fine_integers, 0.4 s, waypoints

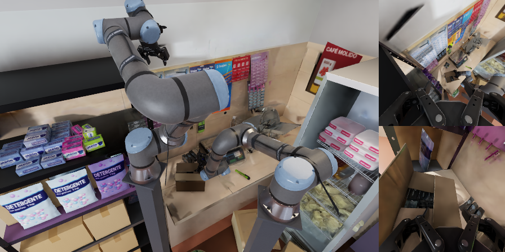R 526 193 -483, 6 66 -75, 91 27 31, 88. L 369 364 406, 46 -1 -89, 1 -100 2, 88. Camera -538 -82 748, 77 23 -60, 29 -96 0
52561,19302,-48344,-14693,-22118,-8902,8760,36907,36432,40592,30400,160,7330,8759

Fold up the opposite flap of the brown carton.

51764,22438,-49618,-14939,-22609,-8998,8760,36908,36432,40594,30400,159,7331,8760
